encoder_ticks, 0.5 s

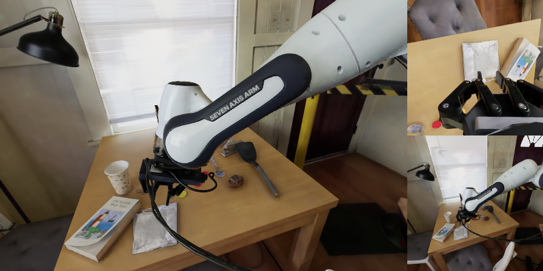R joints 9 46 0 -81 13 142 57, 782 143 119, 23 18 -95, 80 52 30, 36. Camera 469 435 536, 42 -78 -47, -89 -45 -6
2148,2577,2046,1128,2193,3665,2697,36

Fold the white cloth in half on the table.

2187,2723,1987,1331,2117,3465,2723,36
